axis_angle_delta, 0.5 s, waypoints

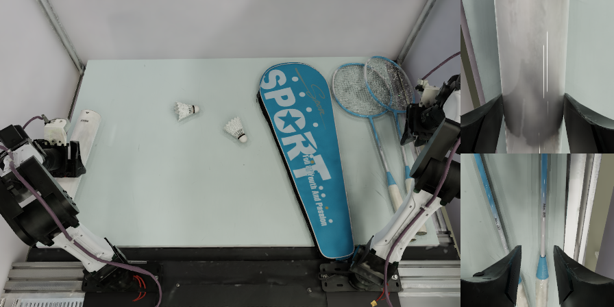R 374 -504 69, 33 7 -94, -7 -99 -10, 37. L 301 489 54, 57 -10 -81, -10 -99 5, 63. Camera -183 3 947, 51 2 -86, 0 -100 -2

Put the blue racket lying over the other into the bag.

right position: -1.2 0.0 -0.3; rotation: 0.13 0.97 -0.19 3.5; gripper: 3.6
left position: -0.6 0.8 -2.6; rotation: 0.55 0.35 0.76 4.1; gripper: 4.8
